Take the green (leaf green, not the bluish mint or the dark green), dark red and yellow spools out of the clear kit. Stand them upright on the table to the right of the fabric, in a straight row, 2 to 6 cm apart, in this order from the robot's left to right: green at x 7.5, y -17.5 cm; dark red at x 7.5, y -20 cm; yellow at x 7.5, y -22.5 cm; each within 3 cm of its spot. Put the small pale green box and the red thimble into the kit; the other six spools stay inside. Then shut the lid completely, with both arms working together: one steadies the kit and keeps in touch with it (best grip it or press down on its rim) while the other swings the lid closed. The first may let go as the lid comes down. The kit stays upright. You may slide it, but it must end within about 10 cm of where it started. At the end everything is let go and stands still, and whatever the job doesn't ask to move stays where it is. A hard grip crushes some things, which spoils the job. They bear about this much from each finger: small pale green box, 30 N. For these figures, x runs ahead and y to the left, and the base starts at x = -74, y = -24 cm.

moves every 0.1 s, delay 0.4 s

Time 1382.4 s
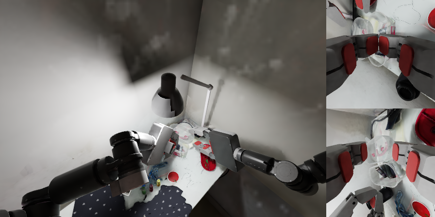C547 R540671359460562567529578445059e630570290 L513669345538582544458557430007e428608270 E500547

R500506501 L500506499
R500505501 L500505500
R500505501 L499504500
R500505500 L499504500
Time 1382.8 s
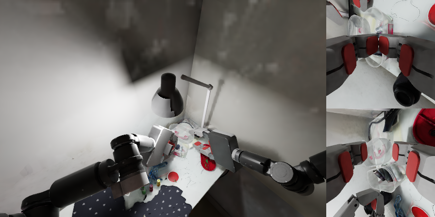C547 R540674361461562568528578444059e628572290 L512673345537581544457558430007e428610268 E500547

R500504500 L500504500
R500503500 L500503500
R500503500 L500502500
R500504500 L500502500e504502495
